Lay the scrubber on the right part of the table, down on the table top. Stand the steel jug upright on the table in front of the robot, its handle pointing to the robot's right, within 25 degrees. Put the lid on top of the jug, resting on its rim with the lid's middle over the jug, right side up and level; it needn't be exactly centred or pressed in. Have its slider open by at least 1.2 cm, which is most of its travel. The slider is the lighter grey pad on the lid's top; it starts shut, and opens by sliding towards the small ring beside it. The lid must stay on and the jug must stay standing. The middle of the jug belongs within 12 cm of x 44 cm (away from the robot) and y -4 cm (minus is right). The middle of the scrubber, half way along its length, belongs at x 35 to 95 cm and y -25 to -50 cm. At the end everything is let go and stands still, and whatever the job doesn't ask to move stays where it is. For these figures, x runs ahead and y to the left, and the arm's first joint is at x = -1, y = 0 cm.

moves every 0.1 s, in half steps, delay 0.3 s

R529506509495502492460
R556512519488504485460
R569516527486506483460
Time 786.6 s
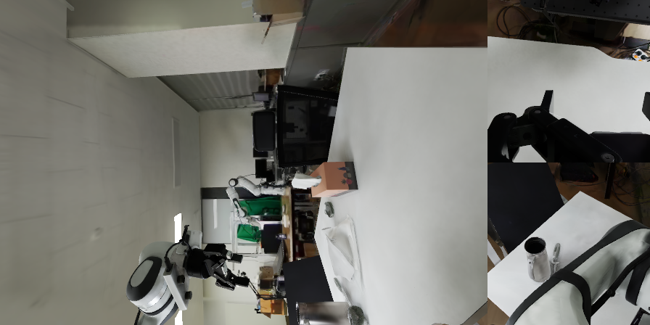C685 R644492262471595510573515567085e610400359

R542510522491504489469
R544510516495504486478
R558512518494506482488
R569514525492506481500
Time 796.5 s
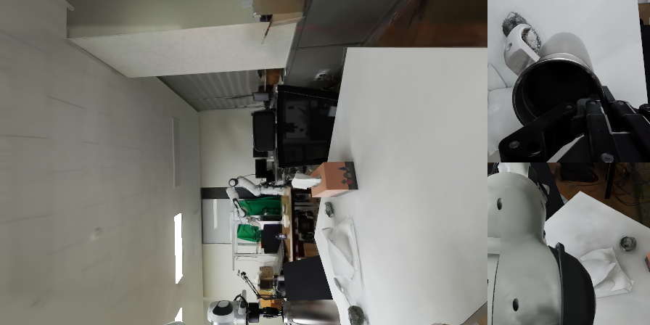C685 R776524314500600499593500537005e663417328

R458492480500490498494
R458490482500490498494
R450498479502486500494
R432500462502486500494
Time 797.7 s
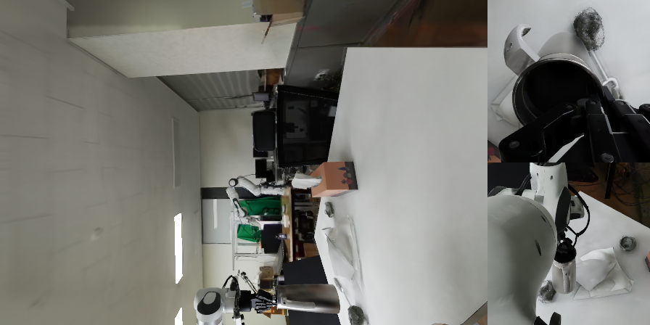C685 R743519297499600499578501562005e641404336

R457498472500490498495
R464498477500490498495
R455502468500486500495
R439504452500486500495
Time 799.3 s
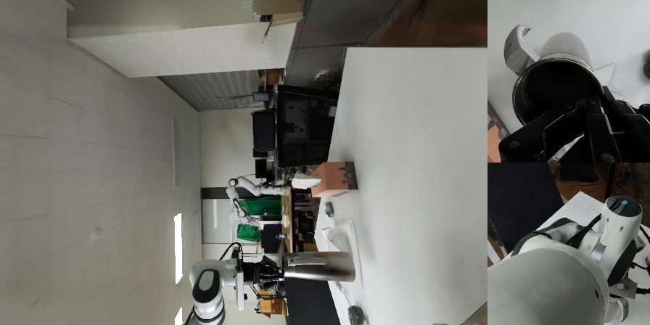C685 R705524267500600499552501585005e629401339

R468508457500492498495
R474506464500490498495
R468508457500486500495
R452516440500486500495
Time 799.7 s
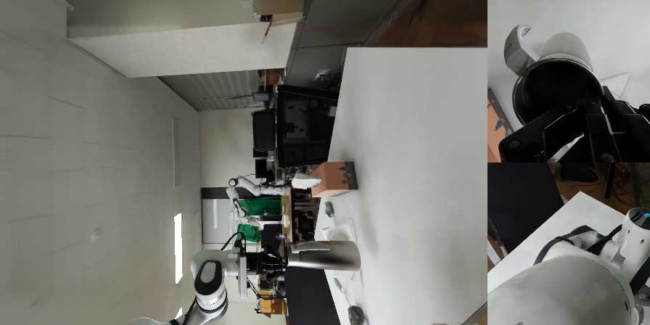C685 R697527259500600500545500589005e629401336

R470512457500492500495
R476508464500492498495
R468506457500486500494
R452512440500486500495
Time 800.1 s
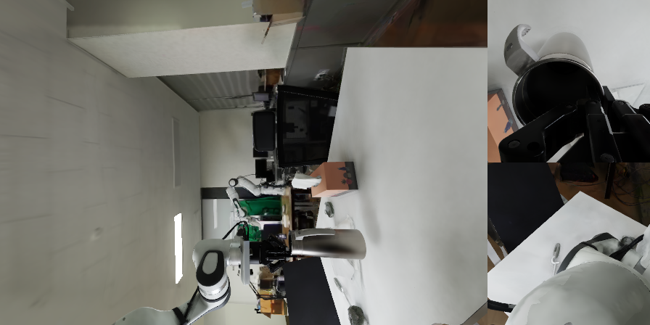C685 R688531249500600500537500593005e630402331

R468510457500490500495
R486518477498490498495
R490524485498490500495
R486530479500492500495
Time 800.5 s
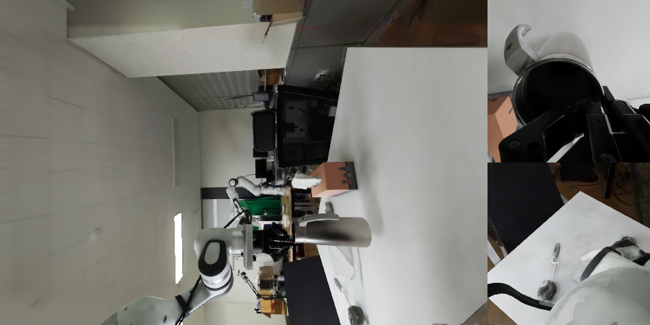C685 R681533241500600500529500596005e630403326

R488524479500492500495
R492512485500494498495
R493508491500494498495
R493508491
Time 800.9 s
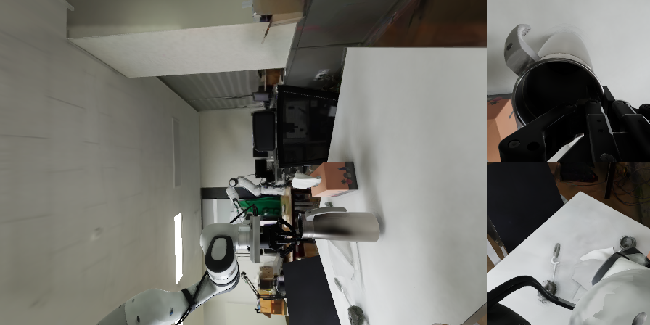C685 R679539238499600500522500597005e631405322

R495508488498496500495
R499504492
R499506494
R500508496
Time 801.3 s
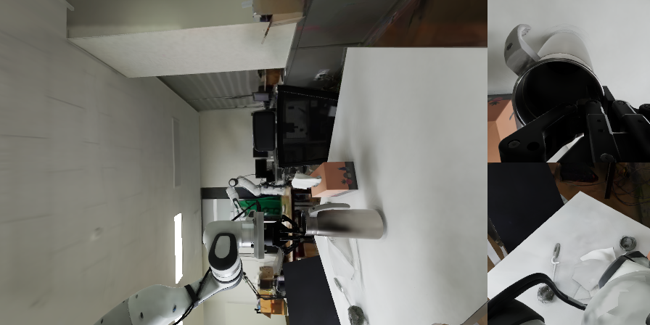C685 R677542236500600500518500598005e632406319

R500508496
R500502496
hold
hold
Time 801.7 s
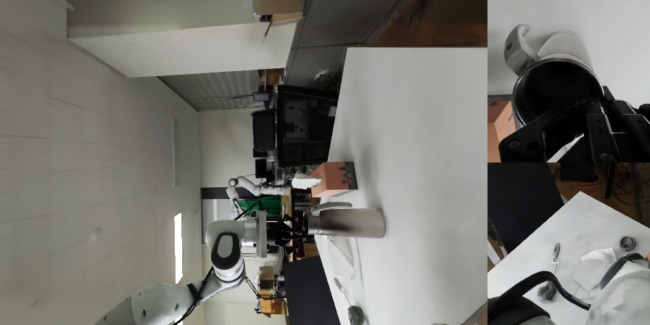C685 R677543235500600499518501598005e633406318

hold
R500500498500500500520
R500500498500500500520
R500500500500500500520
R500502500500500500511
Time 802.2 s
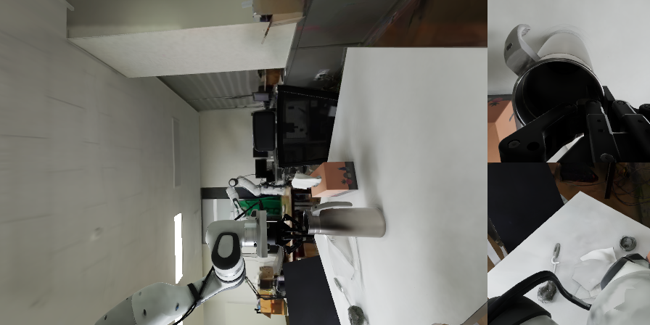C685 R677543235500600499518501598005e633406318

hold
hold
hold
hold
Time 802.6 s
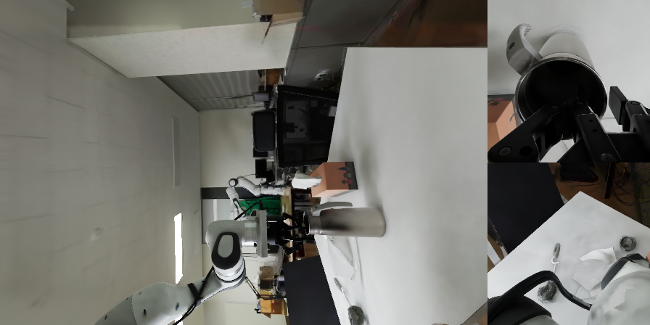C685 R677543235500600499518501598026e632406319

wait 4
R506454499
R512410497500504500500
R535420491502506500517
R555468485502506500517
R568508475502506500514
R566506471502506502506
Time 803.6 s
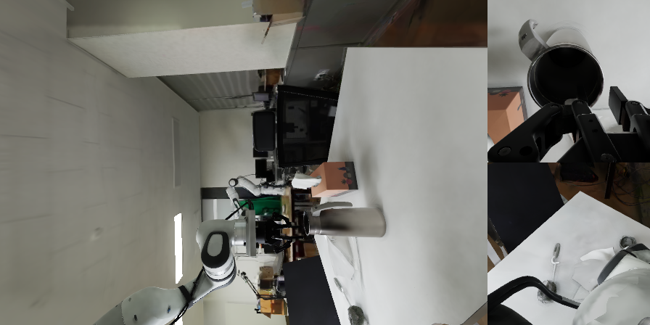C685 R679532234500600498520502598027e631405322

R562494474500506502500
R566504475500508502500
R541508484
R536510482498504496500
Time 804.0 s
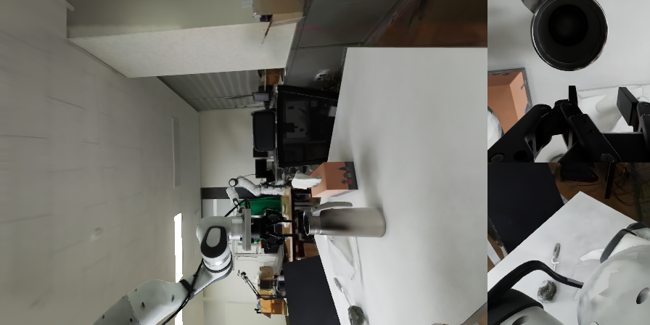C685 R693530229500600499524501597042e636407317

R546510479493506493500
R568520475493506491500
R545518486498502496500
R536514482495504494500
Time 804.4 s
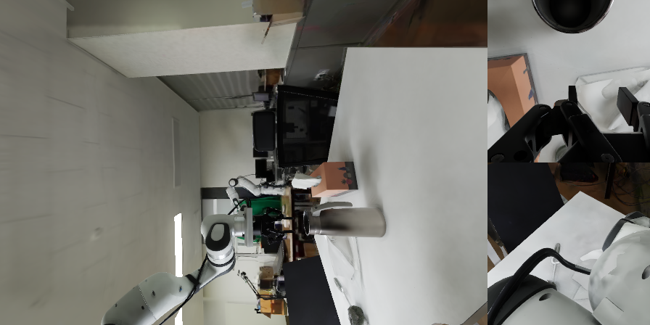C685 R703532225502600497528502596042e640411312

R546514479493506491500
R566528477491506487500
R541524486495504492500
R536516482495504492500
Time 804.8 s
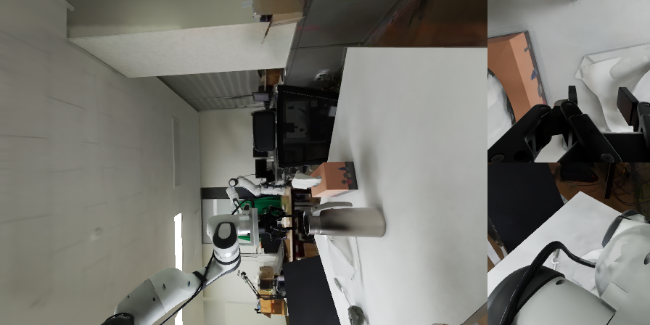C685 R713535221507600493531505595042e644415308

R548512479495506490500
R568526475493506487500
R541524484495504492500
R536516482495504492500
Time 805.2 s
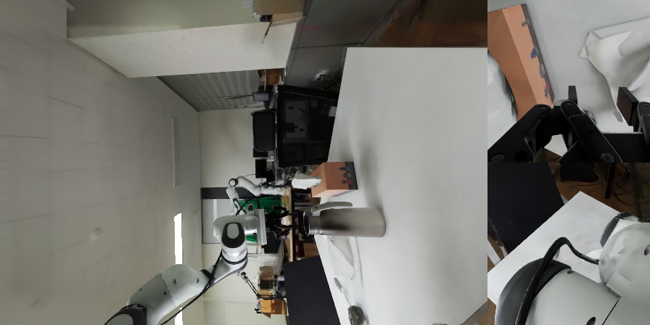C685 R723539217513598488535507593042e648419305

R546514479495506490500
R566530475493506487500
R541528486497504492500
R535520485497504490500
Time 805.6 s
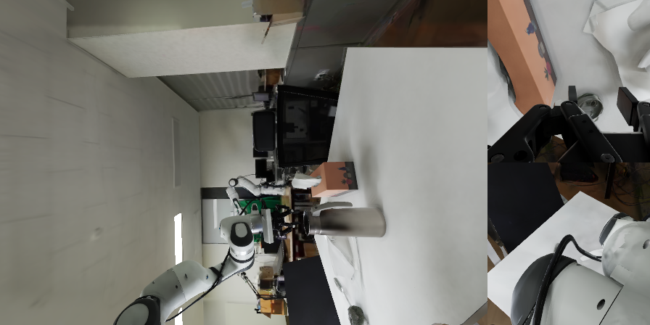C685 R733544213519597483539509592042e653424301

R544518480497504488500
R562536476494504484500
R541530484497504492500
R537520484497504492500
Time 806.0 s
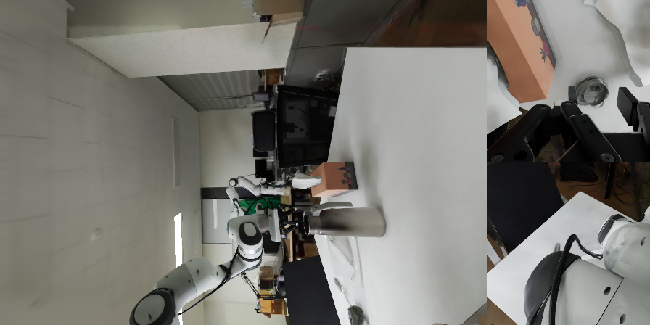C685 R743549210526594479542509590042e657431297

R544520482497506488500
R558540476494506484500
R537536484495504490500
R535524485497504490500
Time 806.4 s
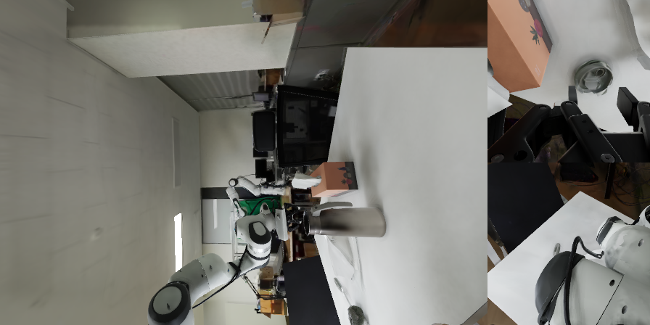C685 R753554206532591475546508589042e662439294

R542522482497504488500
R556544476496504484500
R535536485497504490500
R532526483497504490500
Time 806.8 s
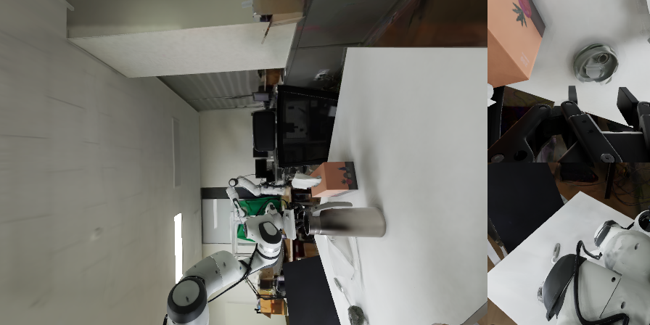C685 R763562202540587471549507587042e666450290

R540526482499504488500
R548546479497504486500
R532538483497504490500
R527518487499502492500
